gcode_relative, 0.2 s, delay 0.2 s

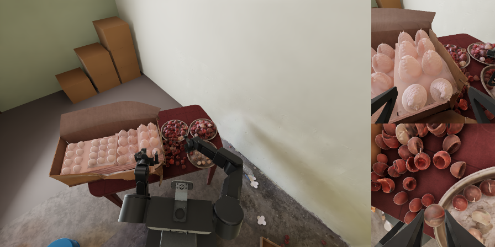R 503 -6 86, 1 31 -95, 61 -76 -24, 28. L 364 247 284, 93 2 -36, 3 -100 1, 99. Camera -110 -20 1204, 63 4 -78, 7 -100 1

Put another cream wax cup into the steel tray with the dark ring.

T1 G91 G1 X-0.6 Y-17.8 Z-0.6 A-0.3 B0.0 C-0.1 S23.2
